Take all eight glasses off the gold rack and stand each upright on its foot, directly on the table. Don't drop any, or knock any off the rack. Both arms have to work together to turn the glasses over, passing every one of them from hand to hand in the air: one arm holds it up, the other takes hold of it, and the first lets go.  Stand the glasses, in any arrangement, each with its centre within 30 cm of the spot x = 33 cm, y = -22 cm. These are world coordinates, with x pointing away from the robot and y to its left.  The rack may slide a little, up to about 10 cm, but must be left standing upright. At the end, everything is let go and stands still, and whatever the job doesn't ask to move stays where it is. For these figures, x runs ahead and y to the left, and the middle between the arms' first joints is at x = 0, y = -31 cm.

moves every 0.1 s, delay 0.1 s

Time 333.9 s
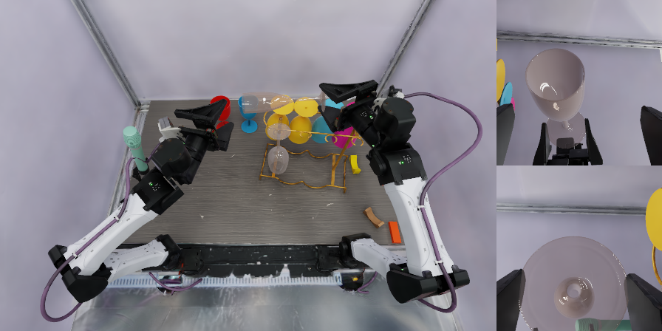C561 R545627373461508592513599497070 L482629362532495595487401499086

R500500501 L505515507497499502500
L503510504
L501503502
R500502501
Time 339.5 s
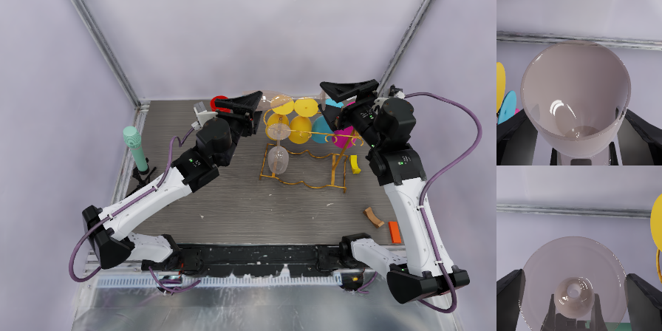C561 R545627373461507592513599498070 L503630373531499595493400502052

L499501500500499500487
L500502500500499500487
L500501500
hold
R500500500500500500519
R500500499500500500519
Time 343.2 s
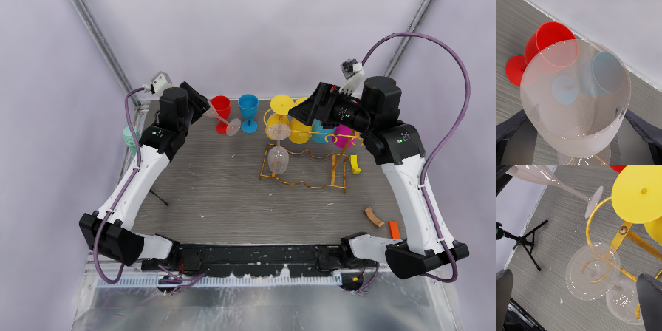C561 R531635366434529570571554545087 L454656396496533594580444523052

R492523497503492478500 L491525518502497519490
R493525497503492477500 L491525519502498520490
R494523498503493479500 L492520517503498518490
R493525497503492478500 L490523520503498518490
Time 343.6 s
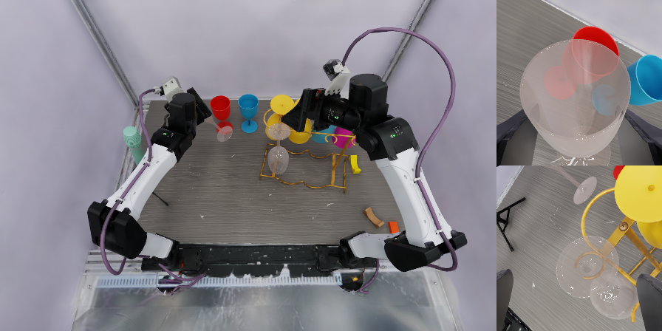C561 R526638365434536566575539554087 L452668400488534593588461526052

R494527497503492477500 L488523523503498519490
R494525497503493479500 L488518523503499517490
R494525498503493479500 L484519526503499518490
R496525498503493480500 L480518528503500518490
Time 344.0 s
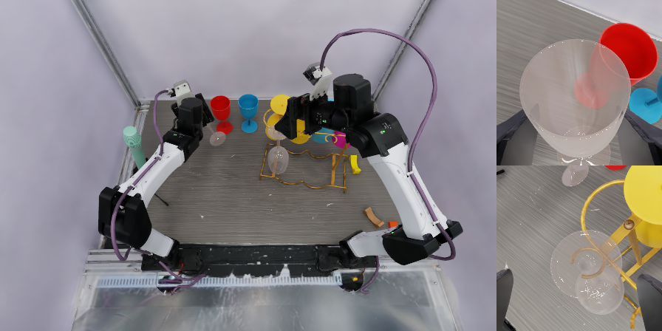C561 R522642364435545562575522563087 L450679406483534593595480525052

R497523499503494481500 L477515529504499517490
R498521498502495483500 L475518530503499516490
R499518498501496485500 L479519529503500514490
R501515499501497488500 L482515525504500511490
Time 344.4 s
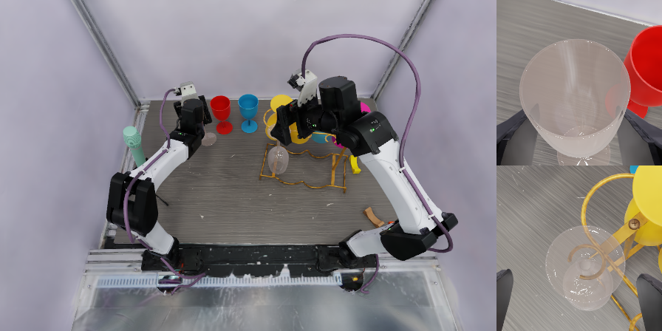C561 R520646364437550560573511567087 L445687414479532592597494525052

R503513499500498491500 L486514520504500507490
R504512499499499493500 L491512516504501504490
R503511498498499494500 L494509513505501502490
R503511498498499495500 L496508512504501501490
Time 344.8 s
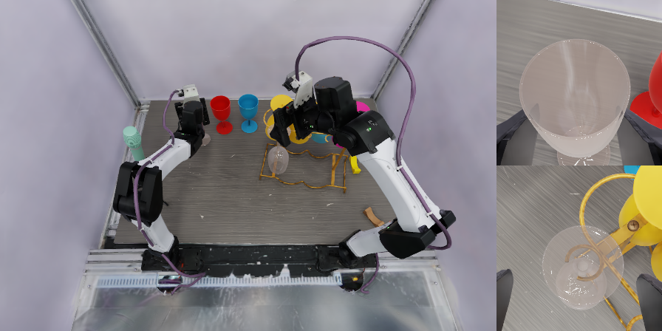C561 R519647364439551560572506569087 L441694419476530592597502525052

R503511498498500495500 L496507509504501500490
R502510498498500495500 L496505508504501500490
R502510498498500496500 L496504506504500499490
R501508498498499497500 L496504506503500499490
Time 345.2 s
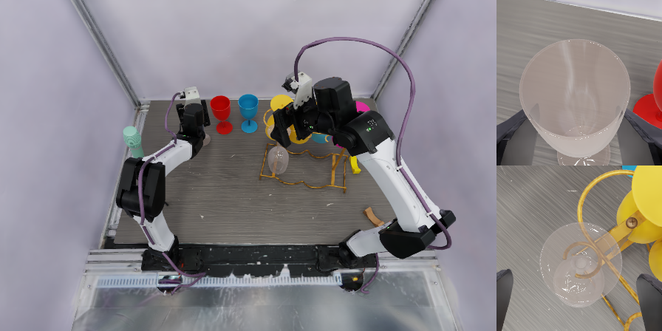C561 R520647364440553560572505569087 L441698421476529593597502524052

R501506499 L496504505
R501504500 L496504504
R500503500 L496504503
R500502500 L497501503
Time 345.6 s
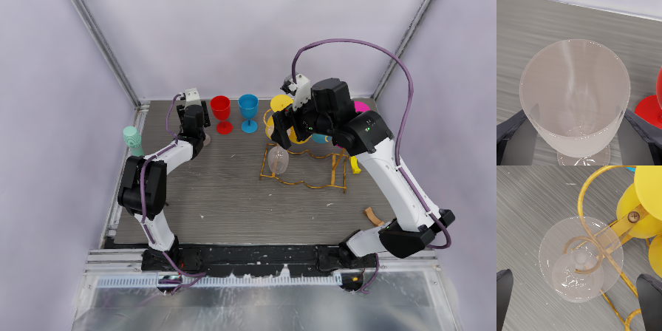C561 R520649364440555559572504569087 L441700421476528593597502524052

R500502501 L497501503
R500502501 L497501502
R500502500 L497501502
R499502500 L497501502
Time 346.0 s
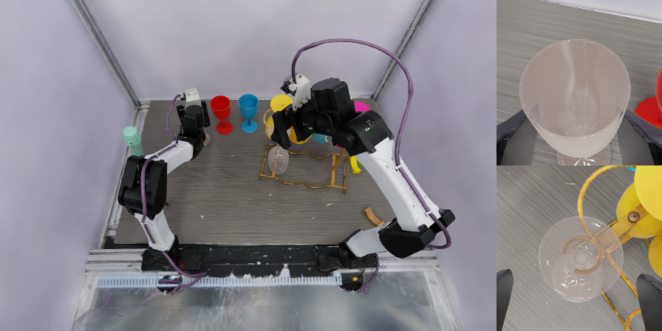C561 R520649364440555559572504569087 L441700422476528593597502524052

L497501502
L497501501
L497501501
hold
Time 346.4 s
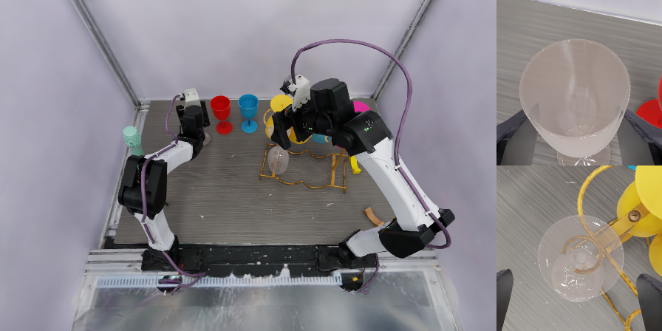C561 R520649364441555559572504569087 L440700422476527593597501525052

hold
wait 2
R498501504 L501502499
R496503507502500501500 L501503499
R494508511 L501504499
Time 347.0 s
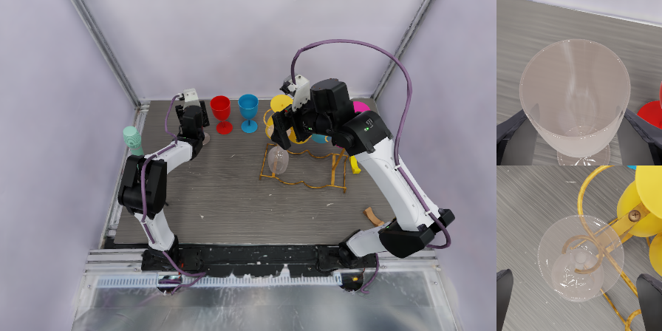C561 R520650364441555558572504569087 L440700422476527593597501525052

R493510513 L500504499
R494505512503500502500 L500505500
R494502511503500503500 L501505500
R494501510503500502500 L501505499
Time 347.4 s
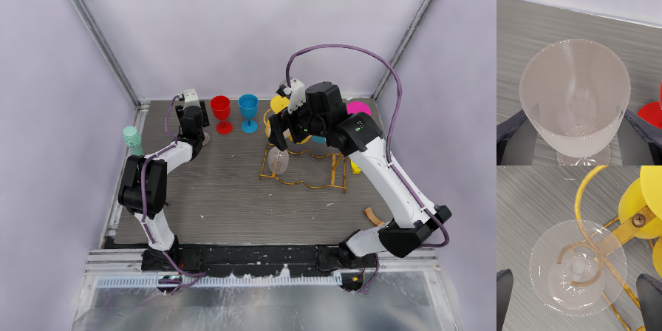C561 R519655366441557558572504569087 L440700422476526594597501525052

R494502509503500502500 L500505499
R494502508 L500505499
R496501507 L500505499
R496500505502500501500 L500505499498500500536
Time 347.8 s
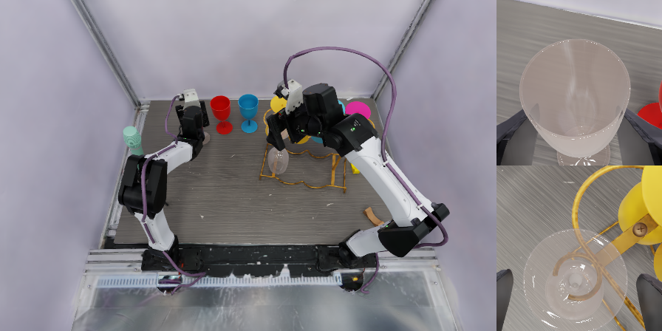C561 R517657367441556558572504569087 L440700422476526594597501525052

R496500504501500501500 L500505499498500500536
R497500504 L500504499499500500530
R498501504 L500502498
R498499503
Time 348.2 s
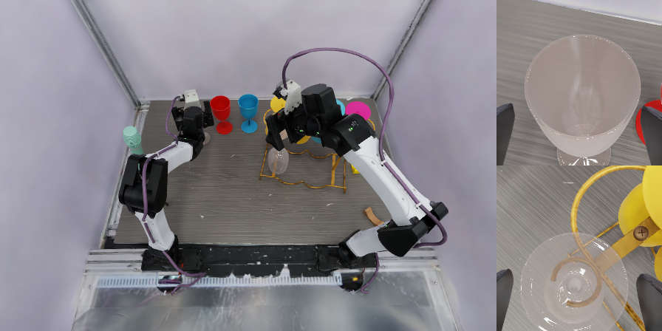C561 R517658368441556558572504569087 L440701422476527593597501525087

R498497502 L500498499
R498496502 L500496500
R498496502 L500496500
R498496502 L500496500
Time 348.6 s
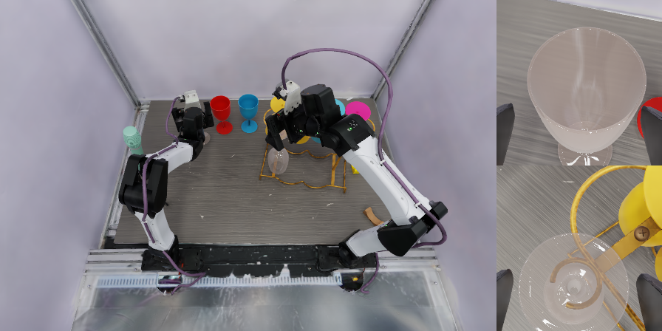C561 R517658368441556558572504569087 L440702422476527593597501525087

R499497502 L500496500
R500498501 L500496500
L500496500
L500497500
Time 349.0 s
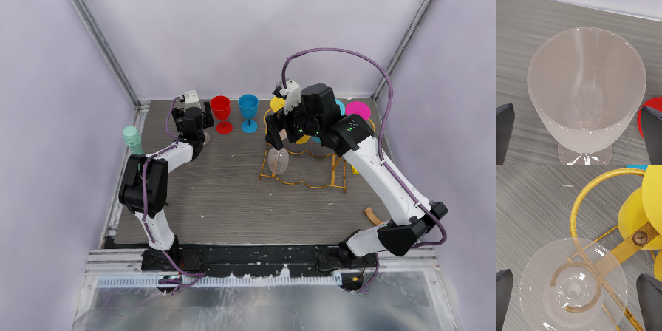C561 R516658369441555558572504569087 L440702422476527593597501525087

L500497500
L500497500
L500497500
L500497500
L500497500
L500497500
L500497500
L500497500
L500497500
L500497500
L500497500
L500497500
L500497500
L501498500
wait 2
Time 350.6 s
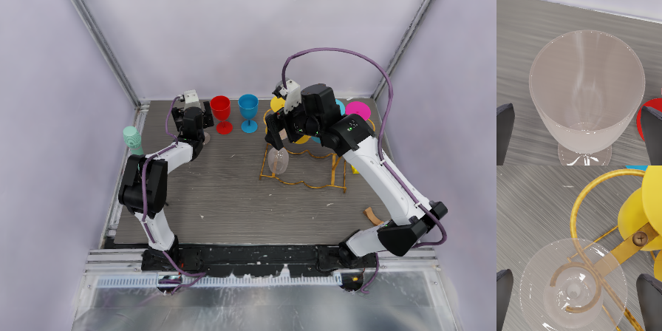C561 R516658369441555558572504569087 L440701422476527593597501525087

hold
R500500500500500500495
R500500500500500500495
hold
hold
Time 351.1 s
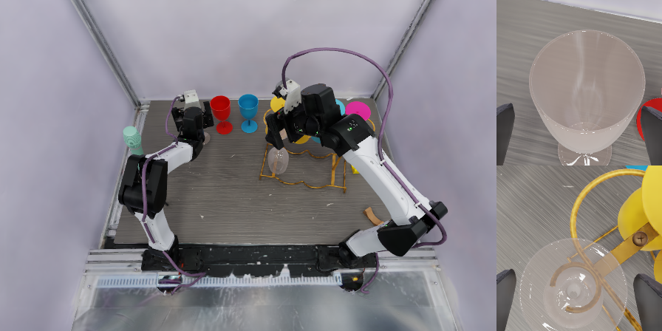C561 R516658369441555558572504569083 L440701422476527593597501525087

hold
hold
R500500500500500500473
R500500500500500500473
R500500500500500500481
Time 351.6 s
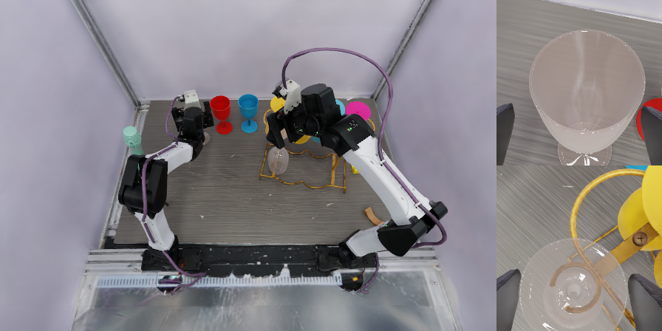C561 R516658369441555558572504569072 L440701422476527593597501525087

R500500500500500500488
R500500500500500500488
R500500500500500500488
R500499499 L501501498
R501497498499501499490 L502502494
R501493498 L505503485
R501488497 L507505476
R499487493500503500490 L508497467
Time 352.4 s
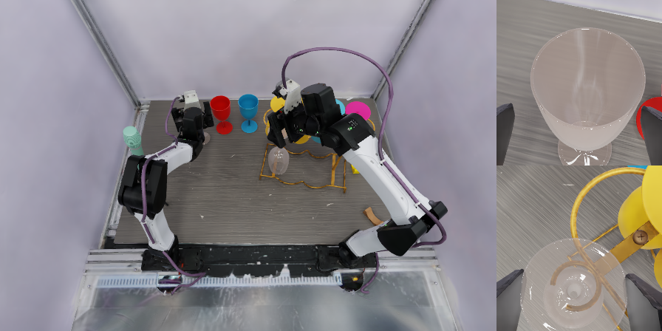C561 R517657369441556558572504569069 L440702419477528593597501524087

R497487487500503501490 L509487465
R496489478499503502490 L506472470
R497487472499504503490 L502466474500498499500
R501484474500504504490 L499475479498497500500
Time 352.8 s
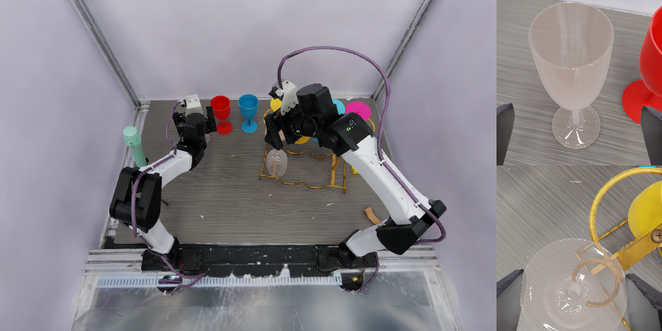C561 R514656365441557557572505569069 L444694412479525595598499522087

R508479469499506509490 L502477481496498496500
R514477467497508513490 L507474483497499492500
R516482473497509512490 L508478486497499492500
R519481475495510515490 L512475482499500487500
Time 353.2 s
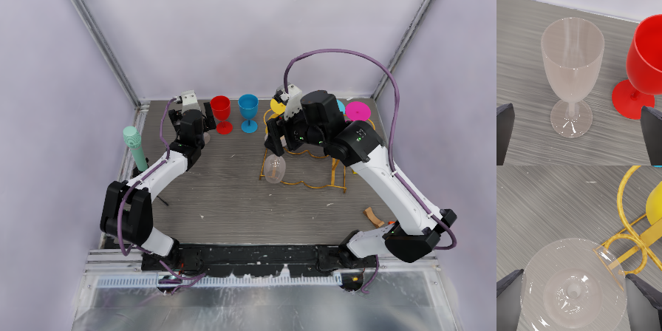C561 R515651357438553558573511568069 L446684406480526595597494522087

R520481480494511517490 L517477480499501482500
R516488486494510514490 L514488483498501485500
R517484490493511517490 L518483482499502481500
R517480492492512520490 L521480481499503478500
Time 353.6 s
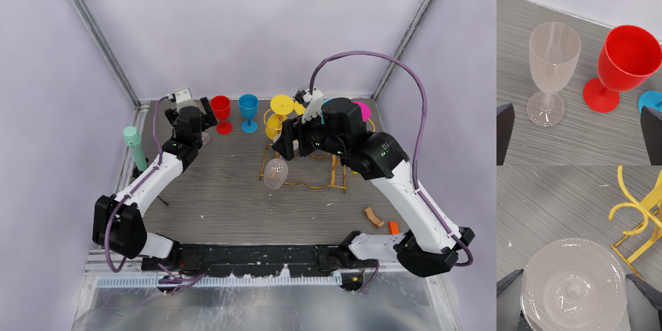C561 R520645351436547562576523561069 L449675401484526595595479522087

R519476497491513523490 L526476477499504475500
R520472498491513526490 L529470475501504472500
R518470500492513527490 L529469474501504471500
R516469503492512528490 L529472475500504471500
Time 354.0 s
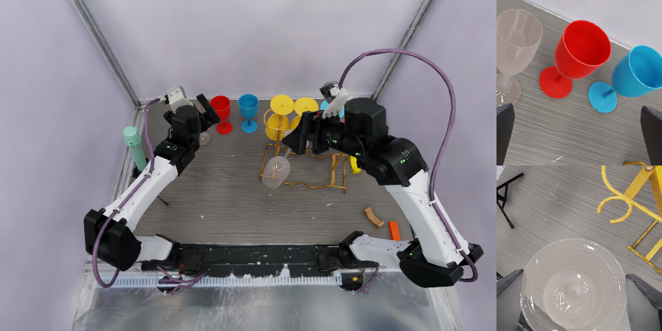C561 R527640350437540567577541548069 L456665394493526596588457518087

R514469507493512529490 L528474476499504471500
R514470511493511529490 L528475477499504472500
R508477508495507522490 L520485485498503480500
R509477510496507522490 L519483484499503479500
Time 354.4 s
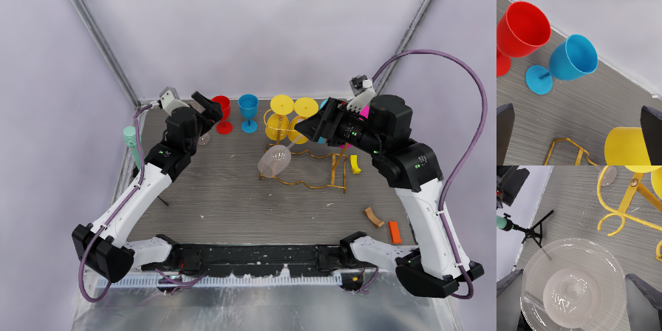C561 R534633353440531574571562533069 L464655386504523597574434513087

R510476513496508523490 L519481483499503478500
R515475519496510526490 L523476478500504475500
R518475524496513527490 L524469474501504472500
R515477525496512528490 L522469475501504471500
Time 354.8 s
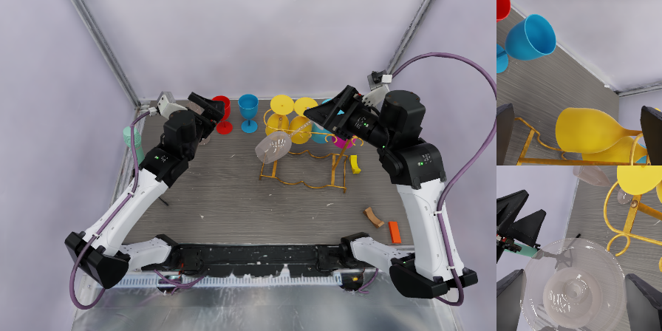C561 R539628359443524579561577521069 L470648380512521597558419510087

R512479525496512529490 L520471476501503471500
R507483526497512529490 L518476479500503472500
R503488525497512528490 L517481481500503473500
R501489519499510522490 L512489490499501480500
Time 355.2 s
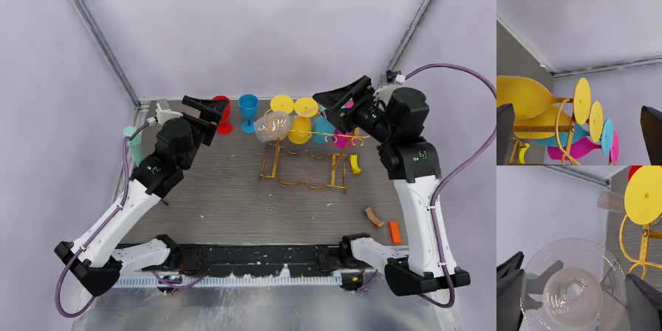C561 R542626366448517584543590508069 L476638370523513596533406505087

R498489515500511520490 L510494494500501482500
R494489511501511518490 L510501497499500484500
R491492510501510517490 L511505498499501485500
R495493509501510514490 L510504499499501488500
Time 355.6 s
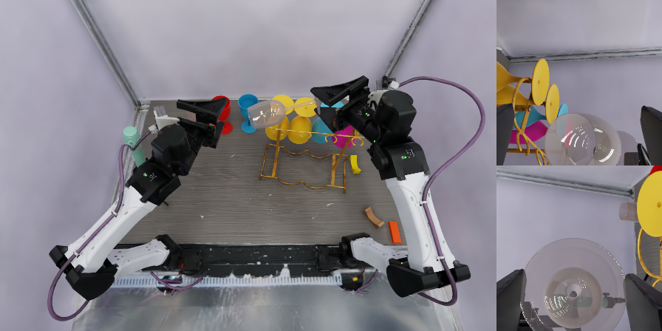C561 R540628370452514587528596501069 L479633366527507596514401503087

R499491508502510512490 L509503501500500489500
R500490506503509511490 L509504501501500489500
R499492504503508510490 L510507501500501489500
R498493503503507509490 L510508501500501489500
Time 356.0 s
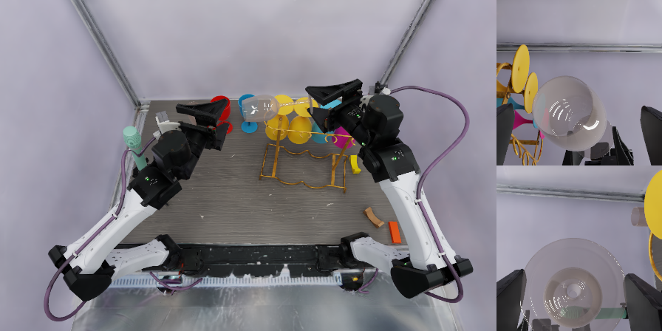C561 R537630372456512589520598497069 L480632364530503595502400503087

R500491502503506507490 L507506503500500492500
R503489501504505506490 L508506502501500493500
R505488500504504505490 L507507503501500493500
R504489500504503504490 L506509503500500495500
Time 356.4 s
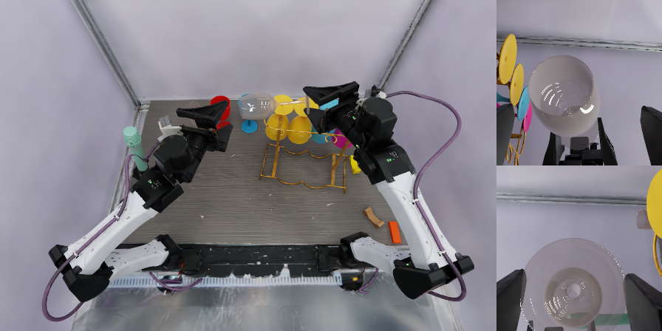C561 R536630373458511590516599495069 L482632363531500595493400502087

R504490499504503504490 L505509505
R504490499504503503490 L505508505
R503491499503502503490 L505508505
R502492499502501502490 L505510505
